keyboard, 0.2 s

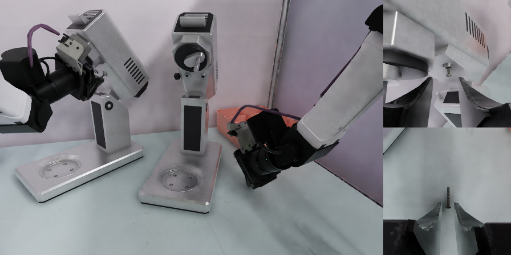R 169 378 547, -15 64 75, 87 -27 40, 15. L -257 126 655, 44 -26 86, 84 47 -28, 31. Camera 399, 1 38 92, 100 -2 0

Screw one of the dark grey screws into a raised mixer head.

R> x1 L> w1
